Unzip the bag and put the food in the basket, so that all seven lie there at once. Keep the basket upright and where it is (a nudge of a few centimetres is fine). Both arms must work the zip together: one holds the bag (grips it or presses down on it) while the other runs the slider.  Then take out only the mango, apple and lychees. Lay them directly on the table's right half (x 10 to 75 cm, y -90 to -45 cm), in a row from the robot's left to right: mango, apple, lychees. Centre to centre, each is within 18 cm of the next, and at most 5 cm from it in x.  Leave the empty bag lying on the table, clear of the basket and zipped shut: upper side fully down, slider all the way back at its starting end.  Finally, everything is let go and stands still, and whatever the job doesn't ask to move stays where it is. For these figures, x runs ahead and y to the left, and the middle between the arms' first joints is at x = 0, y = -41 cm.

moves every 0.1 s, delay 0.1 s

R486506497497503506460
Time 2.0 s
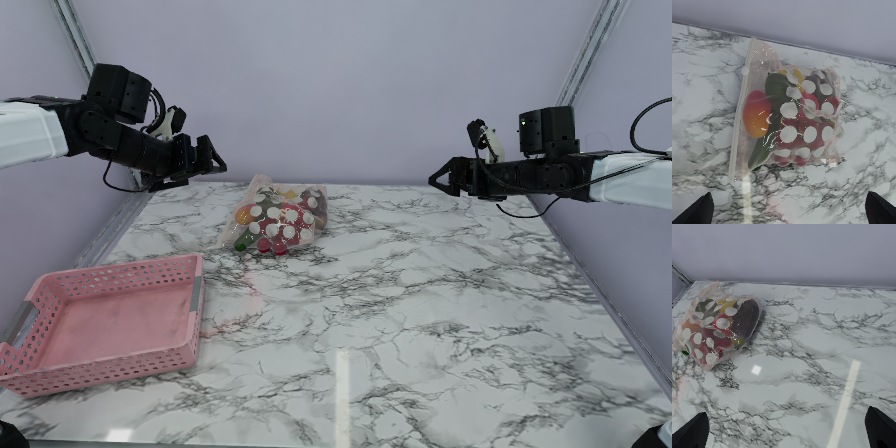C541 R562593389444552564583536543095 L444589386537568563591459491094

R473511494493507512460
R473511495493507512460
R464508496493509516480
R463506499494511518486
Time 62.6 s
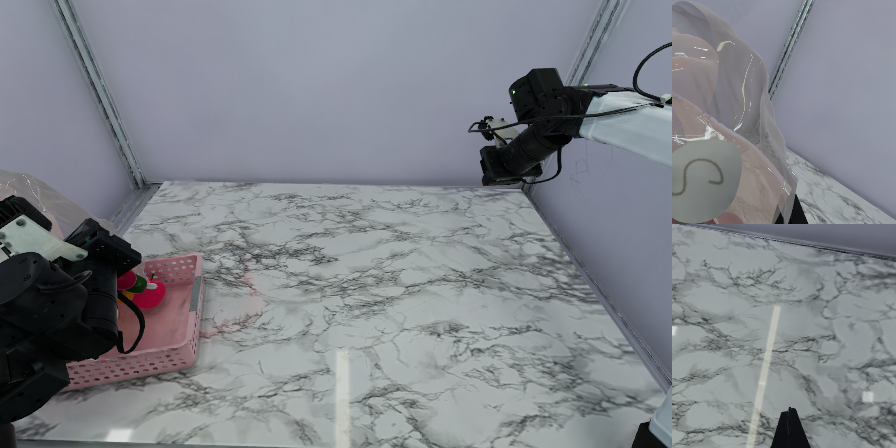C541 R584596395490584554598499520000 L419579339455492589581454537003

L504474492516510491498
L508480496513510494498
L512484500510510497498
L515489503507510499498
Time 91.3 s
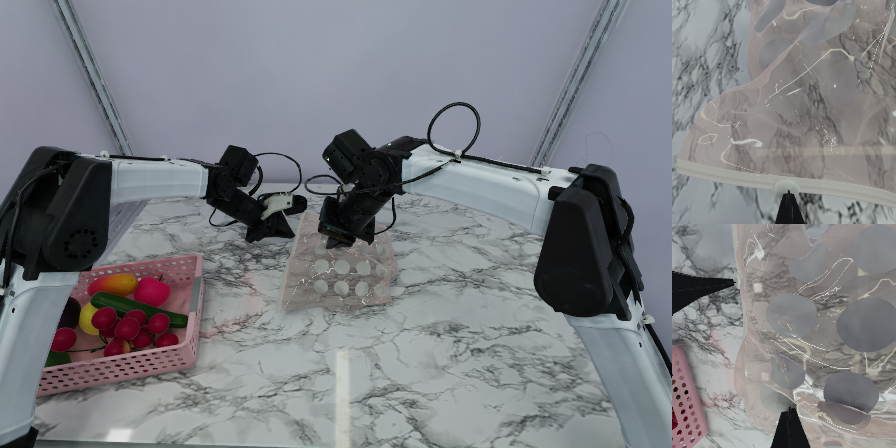C541 R504617368459589520591542500000 L483632390569571514502518402000

R528553487488503484500 L503530491491504504500
R527553487488503484500 L503529494493504504500
R527553487488503484500 L504528496495503504500
R527553487488503484500 L504526499496503503500
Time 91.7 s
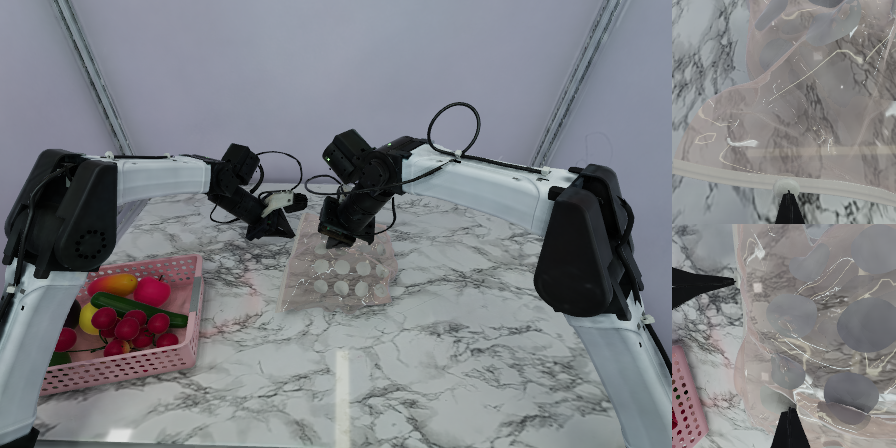C541 R504617368459589520591542500000 L483632390569572510501513401000

R528553487488503484500 L505525501497503503500
R527553487488503484500 L505525502498503503500
R527553487488503484500 L504525501499503503500
R527553486488503484500 L503525500499503503500
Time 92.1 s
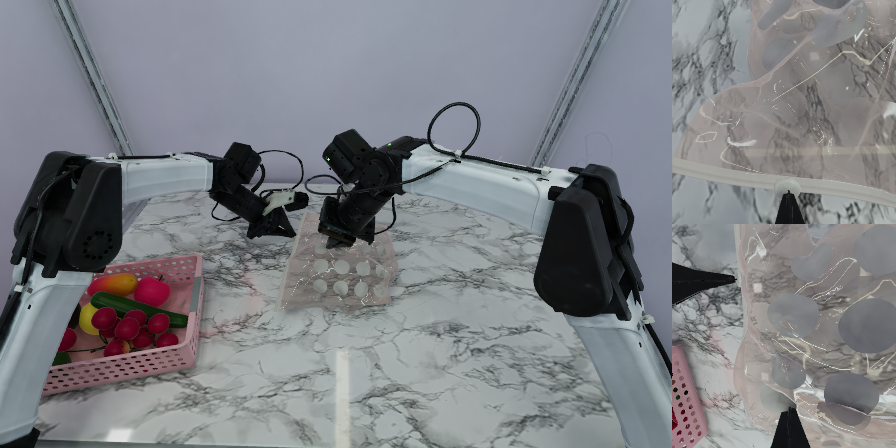C541 R504617368459589520591542500000 L484632390569572508501511401000

R527553487488503484500 L503525499499503503500
R527553486488503484500 L503525499499502503500
R527553486488503484500 L503525499499502503500
R527553486488503484500 L503525499499502503500
R527553487488503484500 L503525499499502503500
R527553487488503484500 L503525499499502503500
R521541489492503488500 L500513500499501502500
R515529492496503491500 L498501500500501501500
R510518495499502495500 L493491500500500500500
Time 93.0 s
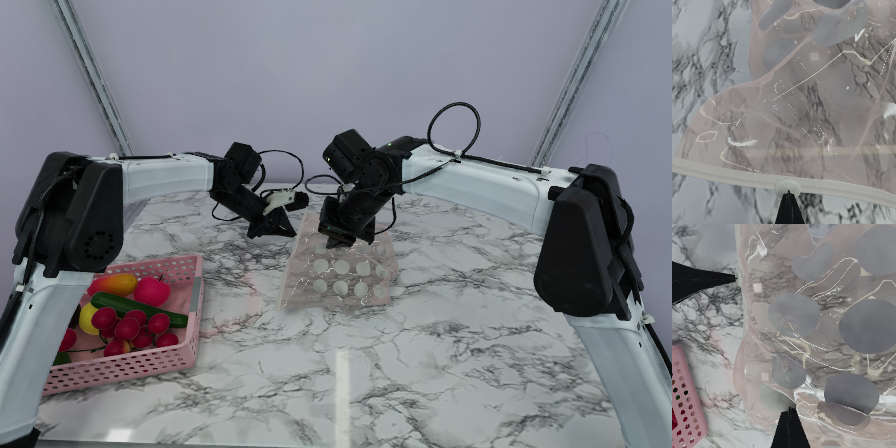C541 R504617368459589520591542500000 L484632391569572508500511401000

R504507498503502498500 L488480500
R504494497503502499500 L480468492
R504480497503502499500 L474455483
R508467495502502499500 L466440470
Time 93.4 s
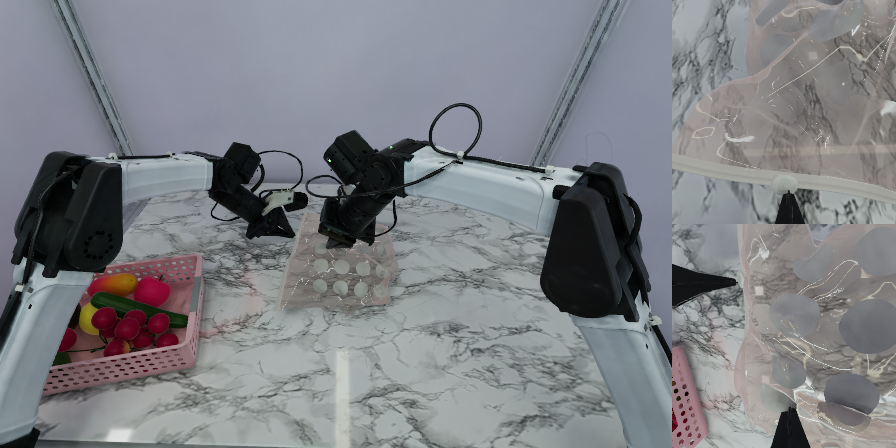C541 R504617368458588522590543501000 L483632389568573507500509400000

R512455494 L461428461503501499500
R511456497503502501500 L471441468503501498500
R523460497504502500500 L476451470502502498500
R537466496504502499500 L479465471500502498500
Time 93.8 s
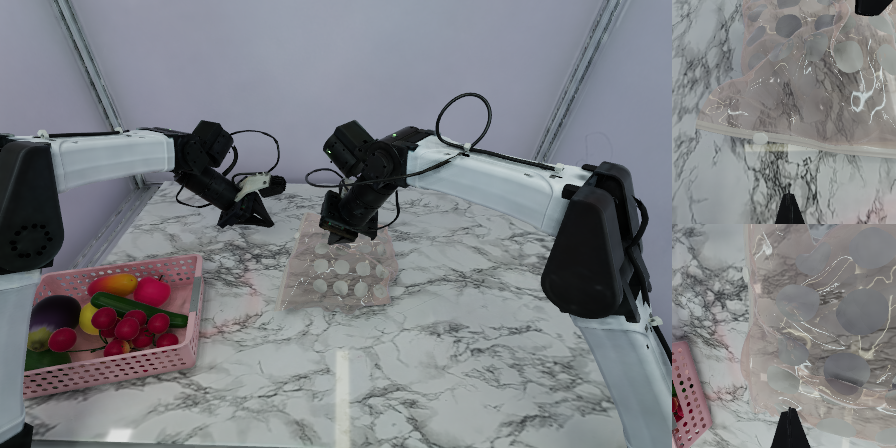C541 R505611366460589521591541500000 L473613381568572512502514401000

R547470497504501498500 L476474465497503499500
R554474498504501497500 L474471466497500499540
R555477501504500497500 L475465468499497498540
R555482498503499497500 L476466469498495498540
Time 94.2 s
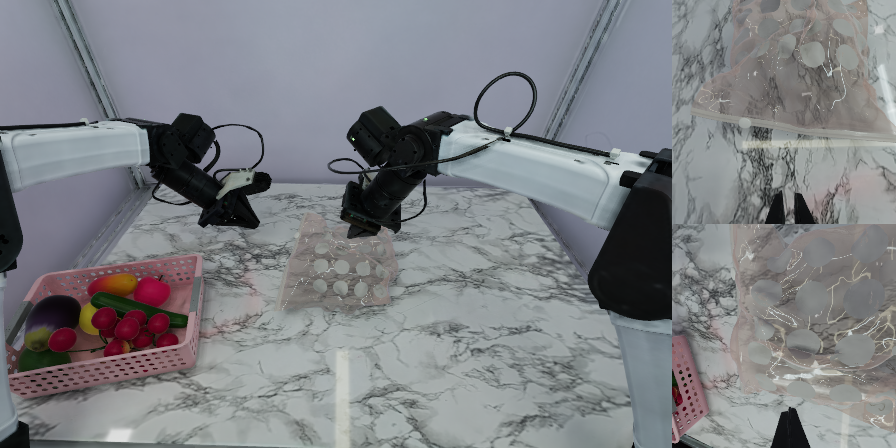C541 R516606364461590522592540499000 L467610374567574510502511401024

R553484496503498497500 L477472470497490499532
R552484494503497497500 L476478473495486500527
R552484494503497497500 L475483474493483501514
R551484493502497497500 L475484479495481501500
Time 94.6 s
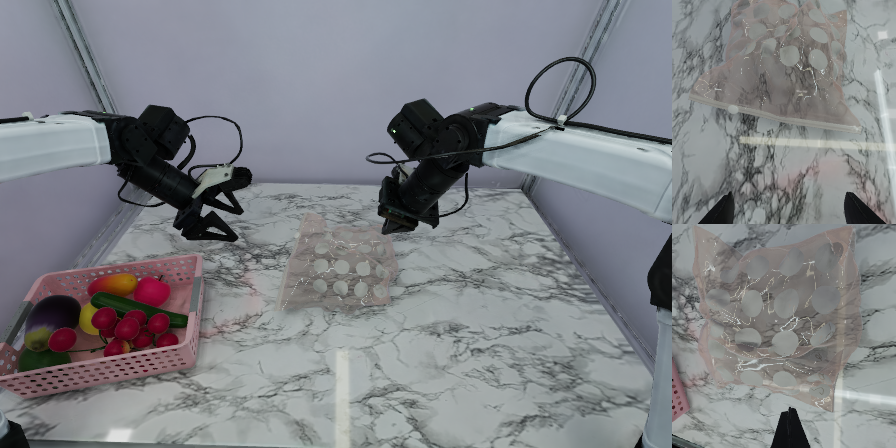C541 R531603364465591523593536498000 L462603364566574513510508401069

R551485492502497497500 L475486483495480502500
R551486491501496496500 L475488483496479502500
R551488489501496496500 L476489486496479502500
R551489489500496496500 L475491486496479502500
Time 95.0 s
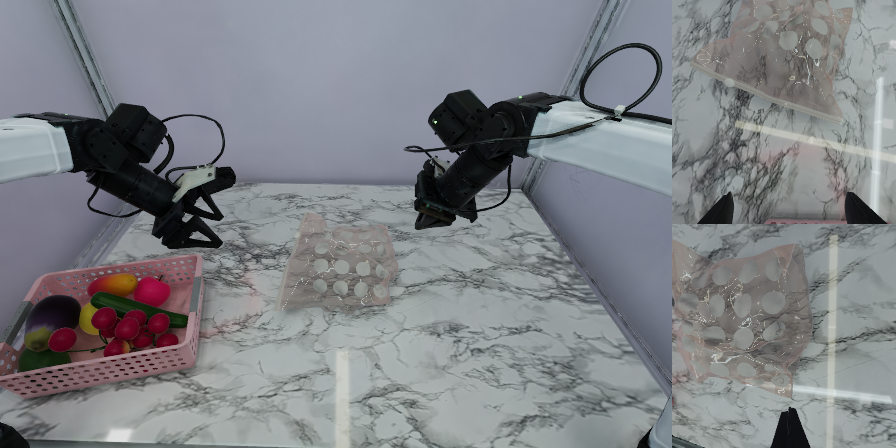C541 R548599364468592525594533498000 L455601357561577521529503404069

R552490487500496496500 L475491486496479502500
R551490487500496497500 L474492486496479502500
R551490487500495497500 L474492485496479503500
R550490486500495497500 L474492485495479503500
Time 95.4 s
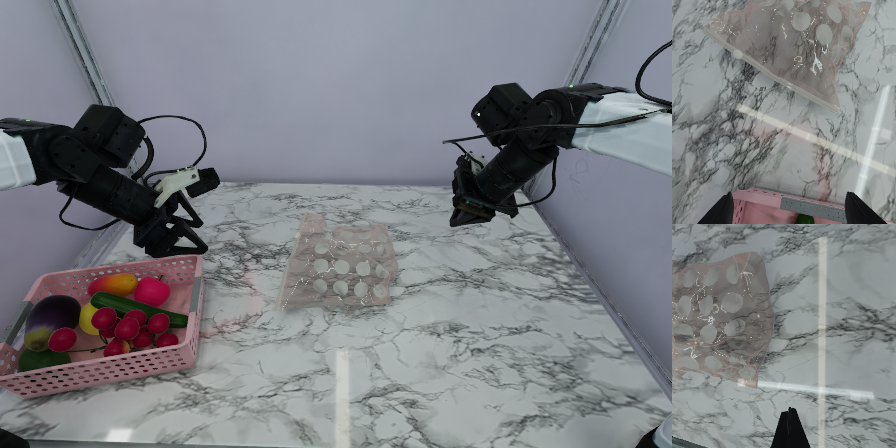C541 R561597363471592524595531498000 L450599352555579527544500410069

R549491486500495496500 L474494484495479503500
R548492485499495496500 L473496481493479503500
R548492485499495496500 L472498479492478503500
R548492485499495497500 L472498478492478503500
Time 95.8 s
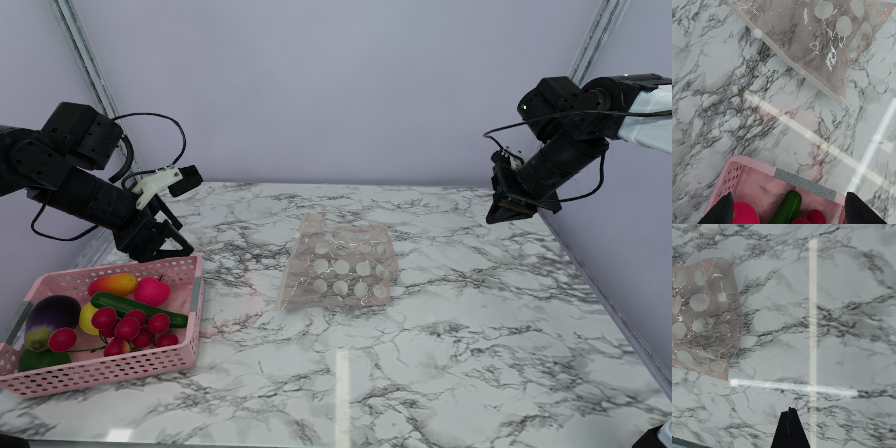C541 R577594362474593525596528498000 L444597348548581535559499419069

R548492485500495497500 L472499478492478504500
R546490484500495497500 L472500477492479504500
R545489485500494497500 L472500477492479504500
R545489485500494497500 L472500477491479504500
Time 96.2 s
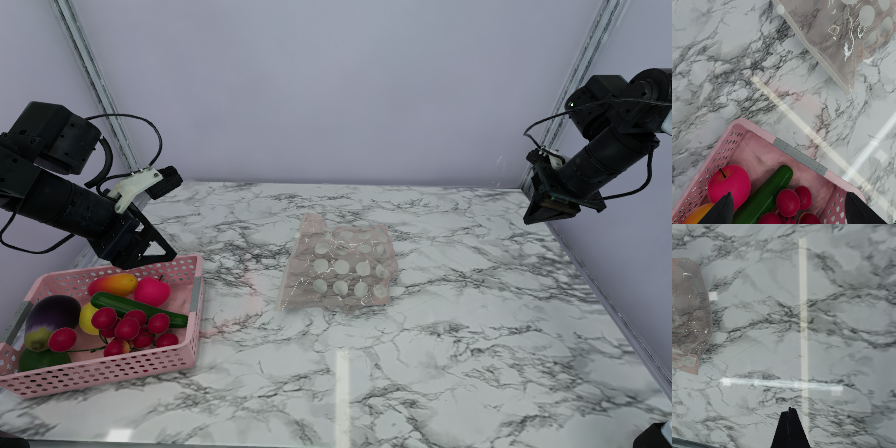C541 R592593361477594524597524498000 L438596342539583539573498432069

R545487487501494497500 L472500476491478504500
R544484489502494497500 L472500476491478504500
R543484490502494497500 L472501476491478504500
R543485490501494498500 L471501475492478504500
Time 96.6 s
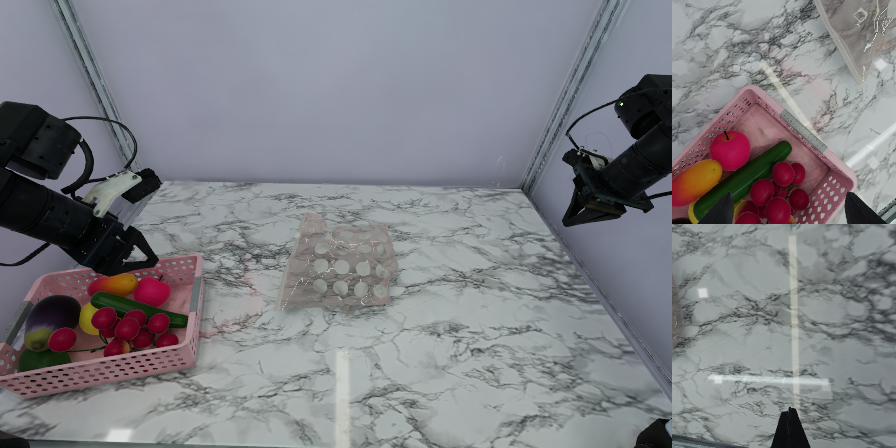C541 R607591358480595523598521498000 L433594337530586541584496446070

R528491491500494499500 L468501472491476504500
R514496493499495500500 L465501468490473505500
R501500495499495501500 L465500468489472505500
R496500497499495501500 L467501469490474505500
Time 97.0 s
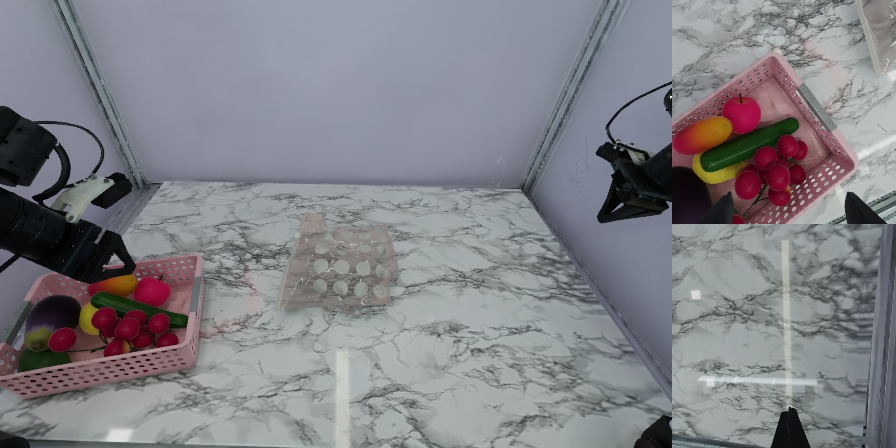C541 R618588357482595524598519499000 L426593330520589541594496465070

R497500498499496501500 L470501473490477505500
R497500498499497501500 L477499480493483504500
R497499499 L481498483494486503500
R498498500 L483496486496488503500
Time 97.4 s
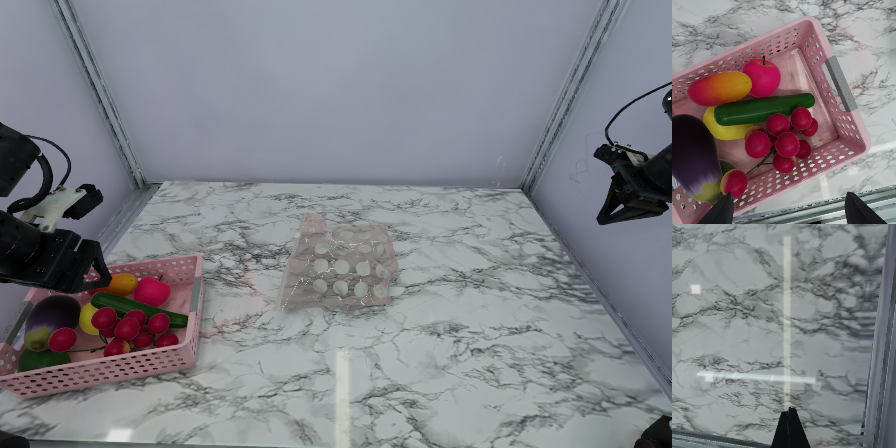C541 R617588356481596522598519502000 L420594324510592537599496484070

R499498500 L484494487497489503500
L484493487498490503500
L485493488498490503500
L485493489498490503500
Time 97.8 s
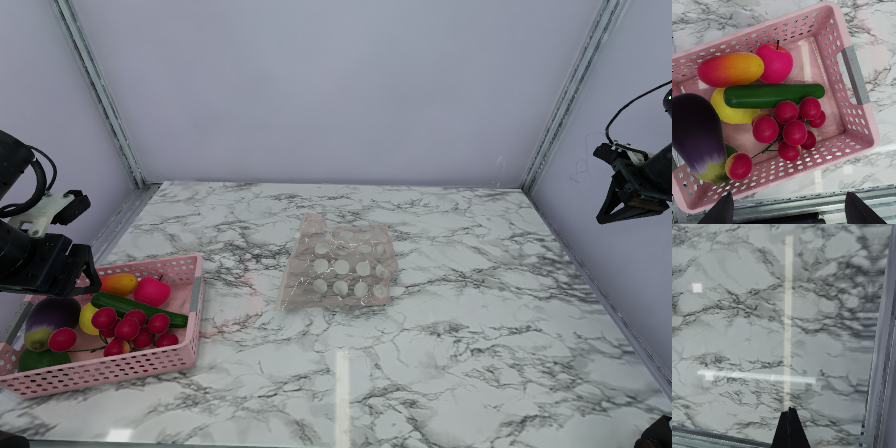C541 R617587356480595522598520503000 L417595321506594535600497492070

L486492489498491503500
L488492491498492503500
L490491493499494502500
L492491496500496502500
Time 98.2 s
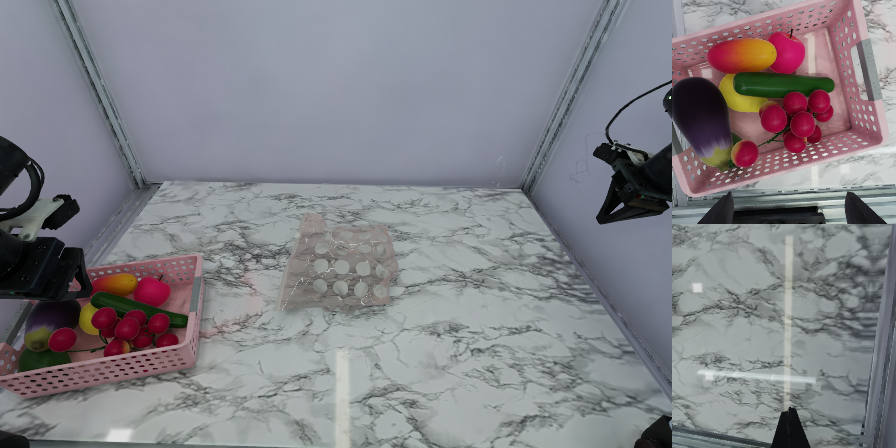C541 R617587356480595522598520503000 L415595318502595532600498499070

L493490497501497502500
L493490498501498502500
L493490498501498502500
L494491498
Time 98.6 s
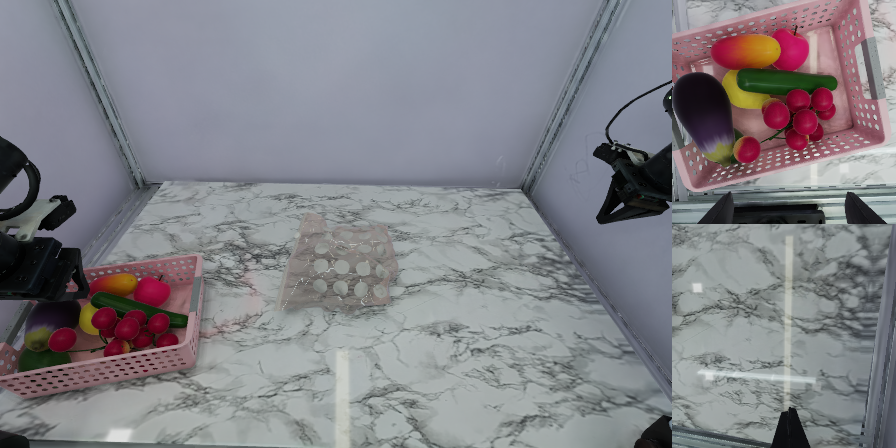C541 R617587356480595522598520503000 L414594318501595532600499501070

L496495498
L498499498
hold
hold
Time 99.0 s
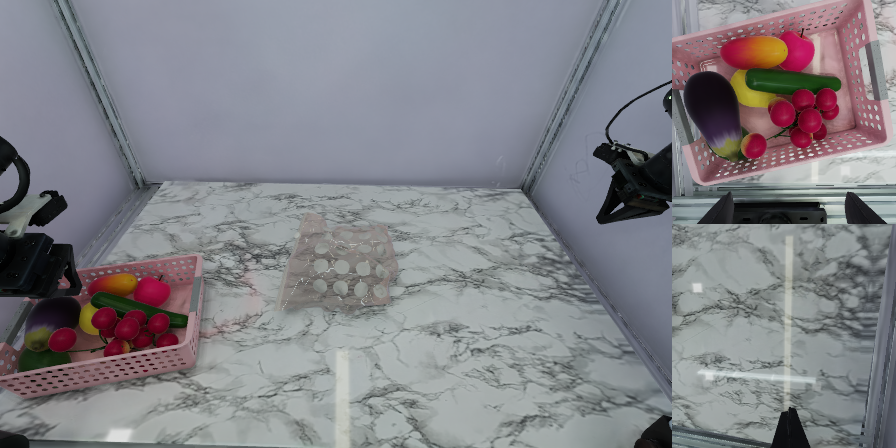C541 R617587356480595522598520503000 L413593317500595532600500502070

hold
hold
L500504504498507501482
L500509506495514502482
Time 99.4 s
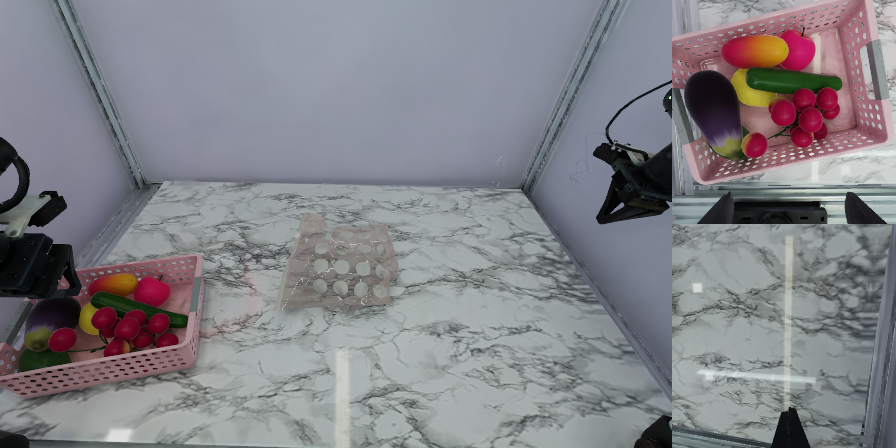C541 R617587356480595522598520503000 L413593317499595532600500502064

L500513509493521503487
L502515510491526503500
L505516511491528502500
L506516511491529501500
